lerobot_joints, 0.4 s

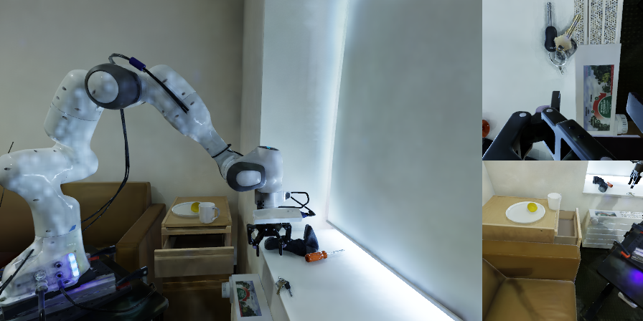R joints -69 33 21 -109 -15 142 -82, 423 -478 460, 4 1 -100, -65 76 -2, 66. Camera -209 -852 852, 78 61 -12, 61 -79 0
{"j1.pos": -69.5, "j2.pos": 33.3, "j3.pos": 21.4, "j4.pos": -109.0, "j5.pos": -15.2, "j6.pos": 141.5, "j7.pos": -81.8, "grip.pos": 79}

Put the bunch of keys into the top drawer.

{"j1.pos": -68.3, "j2.pos": 39.8, "j3.pos": 18.9, "j4.pos": -100.1, "j5.pos": -17.2, "j6.pos": 137.6, "j7.pos": -83.1, "grip.pos": 80}
